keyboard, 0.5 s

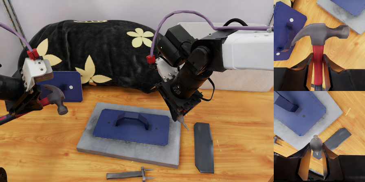R 107 433 387, -19 92 35, 81 -5 58, 23. L -280 402 406, 49 70 52, 44 31 -84, 22. Camera 549, -1 67 75, 100 2 0

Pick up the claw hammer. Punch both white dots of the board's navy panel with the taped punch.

R> d41 f33 s6 k10 q3 l7 x23 L> a10 f56 s1 k9 q5 l1 x22
